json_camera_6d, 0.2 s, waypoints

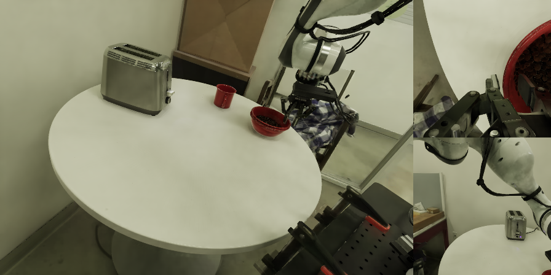R 328 -61 887, -18 82 54, -97 -25 6, 30. Camera 433, 23 -80 -55
{"arm": {"position": [0.328, -0.061, 0.887], "rotation": [-0.186, 0.513, -0.838, -0.966, -0.251, 0.060], "gripper": 0.030}}

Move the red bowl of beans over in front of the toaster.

{"arm": {"position": [0.330, -0.062, 0.887], "rotation": [-0.189, 0.511, -0.838, -0.964, -0.261, 0.058], "gripper": 0.029}}
